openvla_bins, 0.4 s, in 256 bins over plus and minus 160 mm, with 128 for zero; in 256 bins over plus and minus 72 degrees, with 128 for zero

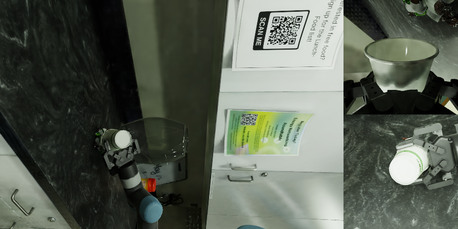R -201 84 776, -24 -93 -27, -74 35 -58, 72. Camera 369, 100 0 -9

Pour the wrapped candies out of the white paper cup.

128 128 128 132 145 133 217
